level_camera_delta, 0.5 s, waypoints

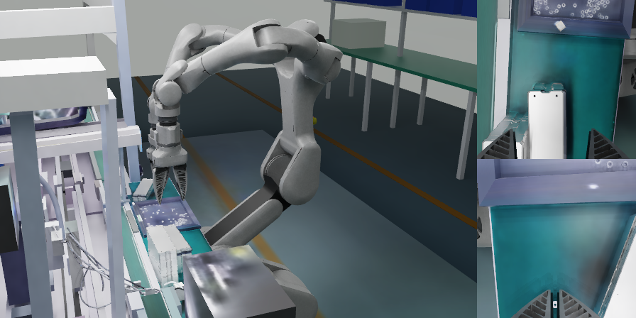R -311 841 1996, 0 100 0, -96 0 -29, 4. L -210 680 1515, -1 100 -1, 92 1 40, 65. Base. Camera 870, 0 34 94, 100 0 0

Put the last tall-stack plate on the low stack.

R475475508500516500499 L500500500500500500501
